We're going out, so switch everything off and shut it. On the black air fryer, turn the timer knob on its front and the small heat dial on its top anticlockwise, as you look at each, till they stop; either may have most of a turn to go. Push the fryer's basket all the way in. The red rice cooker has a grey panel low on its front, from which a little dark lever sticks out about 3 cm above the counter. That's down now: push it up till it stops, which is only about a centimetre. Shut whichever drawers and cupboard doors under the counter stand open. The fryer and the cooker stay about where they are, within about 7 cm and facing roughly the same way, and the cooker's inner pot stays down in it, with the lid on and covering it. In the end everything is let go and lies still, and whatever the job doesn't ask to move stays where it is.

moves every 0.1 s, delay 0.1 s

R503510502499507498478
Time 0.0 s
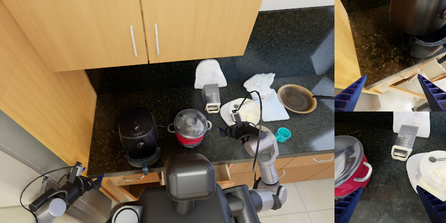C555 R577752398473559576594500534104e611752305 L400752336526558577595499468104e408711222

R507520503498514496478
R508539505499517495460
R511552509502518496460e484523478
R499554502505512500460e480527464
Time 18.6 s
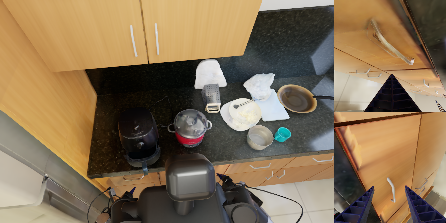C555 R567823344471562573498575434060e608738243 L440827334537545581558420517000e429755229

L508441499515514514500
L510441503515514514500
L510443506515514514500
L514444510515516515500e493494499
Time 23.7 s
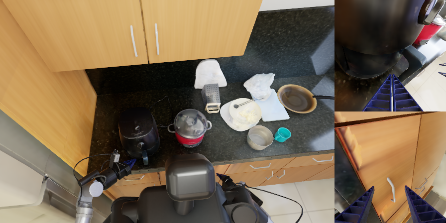C555 R567823344471562573498575434060e608738243 L446770356561546565579466449018e399740248

L493444488489504515517
L499446494491504514519
L500452498493504513511
L503448503492505516512
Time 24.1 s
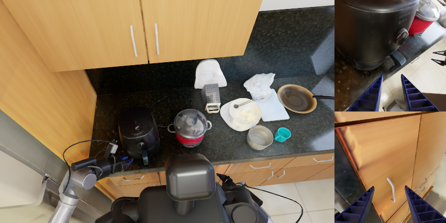C555 R567823344471562573498575434060e608738243 L445752352555564554582471451040e388719256

L504442507491505518507
L507445512492507519500
L509453514492507518500
L514459524489510521500
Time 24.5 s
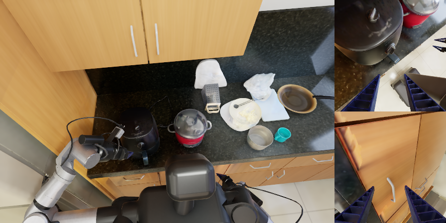C555 R567823344471562573498575434060e608738243 L447732354541583538583484447049e388690277

L518461533487514525500
L517478544488518525500
L515494550489521523500
L508508548491520518500
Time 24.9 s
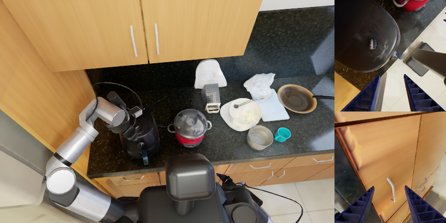C555 R567823344471562573498575434060e608738243 L453720368515598514570499429049e412661303

L504513545493519513500
L499511531495513508500
L499507520498508504500
L499502510500503502500
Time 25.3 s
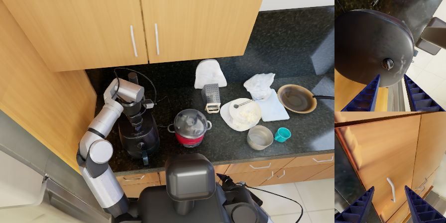C555 R567823344471562573498575434060e608738243 L454724383500600502551502414049e433662323

L501501503
hold
hold
hold
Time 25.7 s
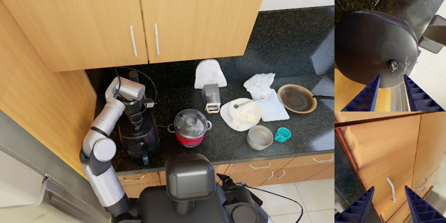C555 R567823344471562573498575434060e608738243 L453725384499600502550502413049e435663325

L501504500
L502507501
L501508501
L500508501
L500507500
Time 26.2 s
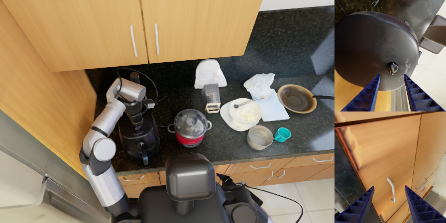C555 R567823344471562573498575434060e608738243 L454727385498600502550503413049e434663325

L500507500
L500506500
L500506500
L500505500
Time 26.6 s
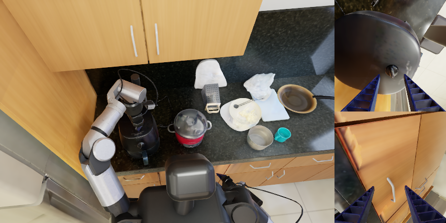C555 R567823344471562573498575434060e608738243 L454730385498600502550503413049e434664325

L499505500
L499505500
L500505500
L500503500
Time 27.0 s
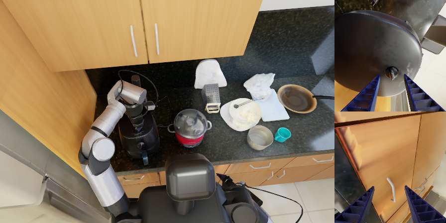C555 R567823344471562573498575434060e608738243 L454731385498600502550503413049e433664325

L499503500500500500494
L499503500500500500494
L500504500
L500504500
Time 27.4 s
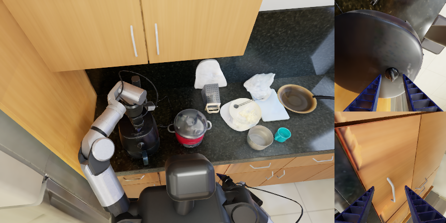C555 R567823344471562573498575434060e608738243 L454732385498600502550503413044e433664325

L500505500
L499504500
L499504500
L499505500
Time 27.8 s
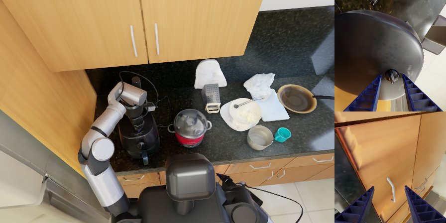C555 R567823344471562573498575434060e608738243 L454733385499600502550503413044e432664325

L499505500
L499505500
L499505500
L499505500
L499505500
L499505500
L499505500
L499505500
L499505500
L499505500
L499505500
L499505500
L499505500
L499505500
L499501500499500500495
L499498500499500500495
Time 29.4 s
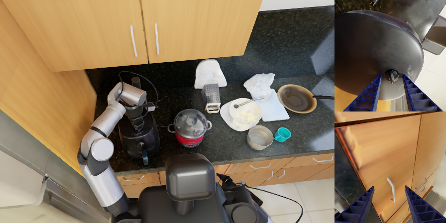C555 R567823344471562573498575434060e608738243 L454733385499600502550502413043e432664325

L499499501500500500495
L500499501500501500495
L500500500500501500495
L500500500500500500495
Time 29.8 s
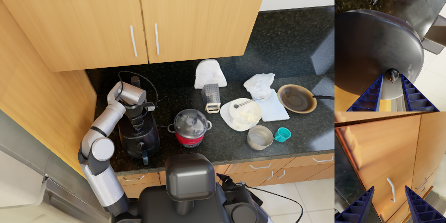C555 R567823344471562573498575434060e608738243 L454733385499600502549502413036e432665325

L501500500500500500495
L501500500500500500495
L501500500500500500495
L500500500500500500495
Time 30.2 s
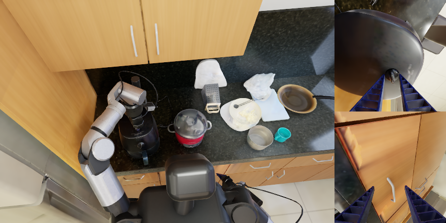C555 R567823344471562573498575434060e608738243 L454733385499600502549502413030e433665325

L500500500500500500495
L500500500500500500495
L500500500500500500495
L500500500500480500508
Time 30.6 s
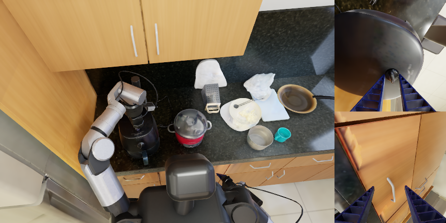C555 R567823344471562573498575434060e608738243 L454733385499600502549502413029e433665325

L500500500500460500500
L500500501500454499500
L500500501501454499500
L500500501501454499500
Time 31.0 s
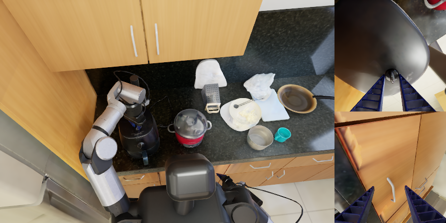C555 R567823344471562573498575434060e608738243 L454733384499600501588501452030e435664325

L499500501500454500500
L499500501500454500500
L499500501501454500500e496500499
L499500501501454499500e494500498
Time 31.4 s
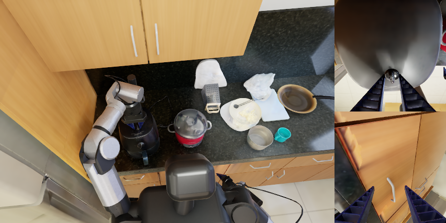C555 R567823344471562573498575434060e608738243 L454733384499600501596501529030e436663325

L499500501500454499500
L499500501500474500500
L499500500501494500500
hold
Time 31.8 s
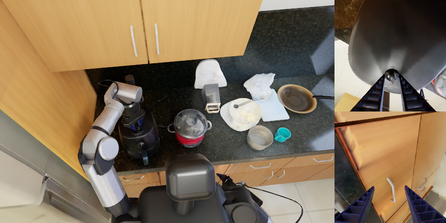C555 R567823344471562573498575434060e608738243 L454733384500600500577500564030e435662324

hold
hold
hold
L499500500500476500500
L499500500500453499500
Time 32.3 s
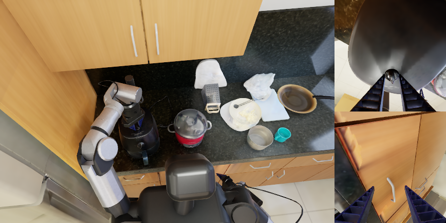C555 R567823344471562573498575434060e608738243 L454733384500600501567499575030e435661323

L499500500500446499500
L499500500500445500500
L498500500500446500500
L498500500500446500500e498496494
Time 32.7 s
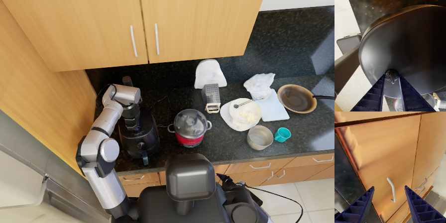C555 R567823344471562573498575434060e608738243 L454733384501600501501499600030e436659321

L499500500500445499500e497496495
L499500500500445499500
L499500500500446500500
L499500500500446500500
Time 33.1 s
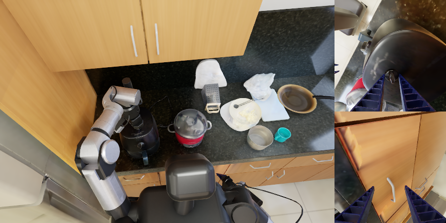C555 R567823344471562573498575434060e608738243 L454733384501600501427500568030e438656318

L499500499501445500500e503496496
L499500499500445500500e502498497
L499500499500444499500
L499500500500445499500
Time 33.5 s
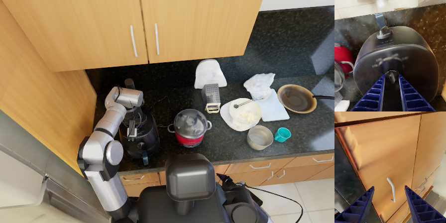C555 R567823344471562573498575434060e608738243 L454733384500600502402501482030e442654317

L499500500500469500500
L499499500500493501500e498501500
Le494501500
hold
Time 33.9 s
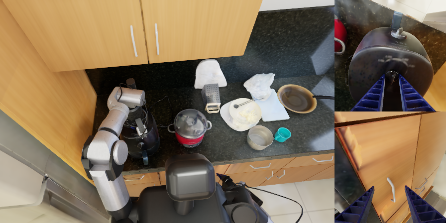C555 R567823344471562573498575434060e608738243 L454733384500600502410501457029e444654317

hold
hold
L499500500500500500517
L499500500500500500517
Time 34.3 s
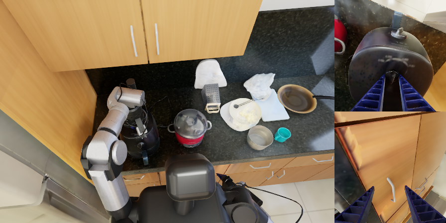C555 R567823344471562573498575434060e608738243 L454733384500600502410501457032e444654317

L501500500500500500510
hold
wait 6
L500493500
L500486500
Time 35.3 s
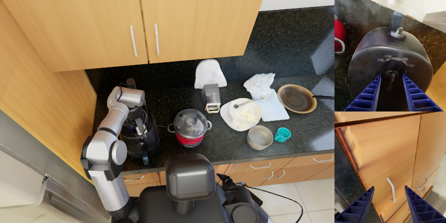C555 R567823344471562573498575434060e608738243 L454732384499600502410500457045e442653315

L503484483504504498505
L506486464507508496505e462480457
L509497451507511495500e454483448
L517508449507513494500
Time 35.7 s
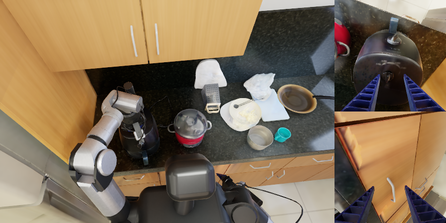C555 R567823344471562573498575434060e608738243 L455727376503600509407506463049e437649306

L520523462506510497500
L523535478504507498500
L521536489502504499500
L518533493501503499500
